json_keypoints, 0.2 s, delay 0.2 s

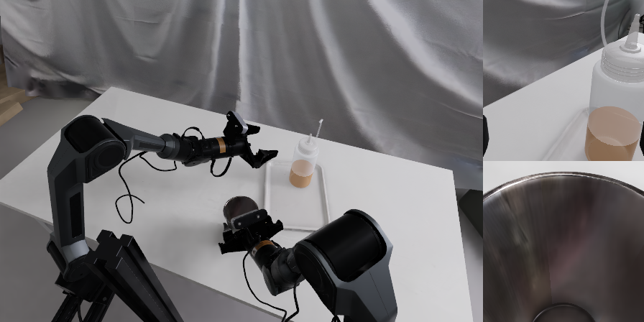R 249 2 76, 62 63 -47, 71 -71 -1, 77. L 466 18 169, 72 -65 -25, -68 -73 -2, 99. Camera -108 -143 748, 62 25 -75, 37 -93 0
{"right": {"points": [174.9, -73.9, 131.8, 214.9, 36.0, 76.4, 283.5, -32.3, 75.0]}, "left": {"points": [380.6, 96.0, 199.7, 426.2, -25.7, 167.9, 506.6, 61.4, 170.8]}}

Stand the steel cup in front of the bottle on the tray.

{"right": {"points": [174.6, -73.7, 157.3, 230.5, 22.0, 103.6, 269.8, -17.5, 103.1]}, "left": {"points": [381.2, 106.6, 213.9, 430.0, -14.3, 183.2, 508.4, 75.5, 185.6]}}
